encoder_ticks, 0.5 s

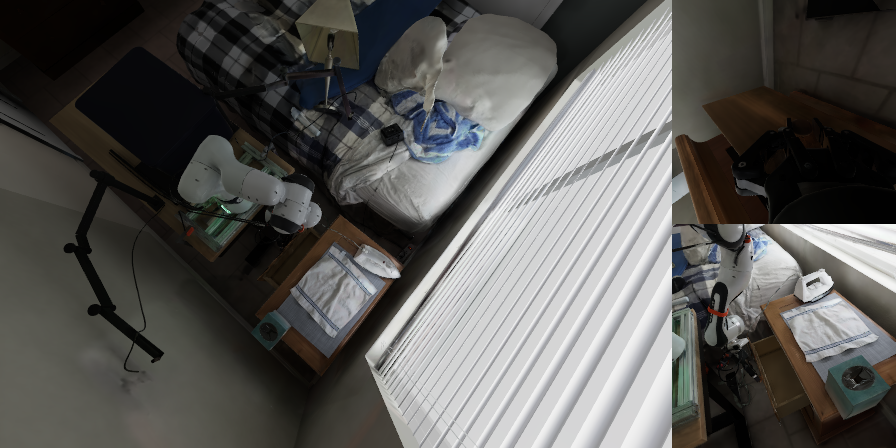R joints 16 81 4 -123 -112 125 135, 236 -44 93, 26 -66 -71, -1 73 -68, 37. Camera 616 -35 1624, -15 18 -97, 78 62 0
2234,2964,2090,650,771,3469,3579,37

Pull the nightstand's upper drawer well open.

2225,2971,2098,635,785,3472,3594,0
